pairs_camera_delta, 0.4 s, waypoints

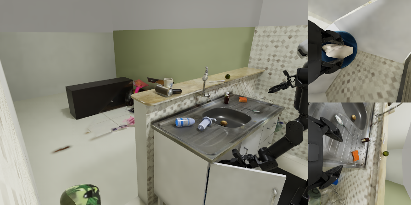R 1086 -104 1718, -67 36 64, 57 -30 76, 92. L 463 488 1321, -76 38 53, 27 -55 79, 54. Camera 1346, 0 -93 -36

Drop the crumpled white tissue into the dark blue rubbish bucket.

L: position x=-38 y=+3 z=+31 rotation rx=-6.1 ry=+1.1 rz=-2.6 grip=-41
